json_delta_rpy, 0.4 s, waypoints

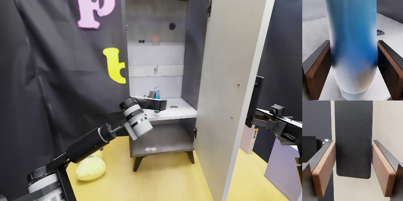R 483 -278 472, -21 94 26, 98 21 0, 30. L 808 -31 402, 88 -36 -30, -38 -93 1, 36. Base. Camera 118 1 655, 94 0 -33, 0 -100 0

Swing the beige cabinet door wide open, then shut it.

{"right": {"position": {"x": 0.1, "y": 0.2, "z": 0.0}, "rotation": {"roll": 0.0, "pitch": 0.0, "yaw": -0.1}, "grip": 0.25}, "left": {"position": {"x": 15.5, "y": -5.9, "z": -1.5}, "grip": 0.34}}
